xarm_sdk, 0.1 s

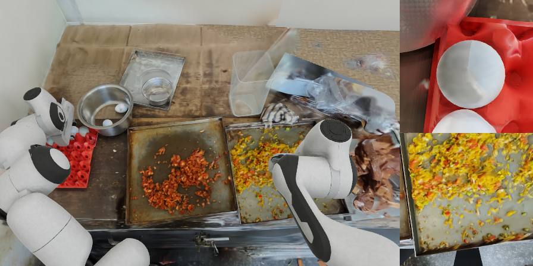R 330 -267 319, 1 1 -100, 0 -100 -1, 78. L 600 627 55, 1 -12 -99, -99 -12 0, 60. Camera 2 20 1164, 48 3 -88, 4 -100 -1
right.set_servo_cartesian([329.7, -266.5, 319.3, -179.2, -0.7, -0.1])
right.set_gripper_position(850)
left.set_servo_cartesian([600.1, 627.4, 54.6, 179.8, -7.0, -83.1])
left.set_gripper_position(654)

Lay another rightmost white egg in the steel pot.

left.set_servo_cartesian([600.2, 627.7, 54.3, 179.9, -6.9, -83.1])
left.set_gripper_position(642)
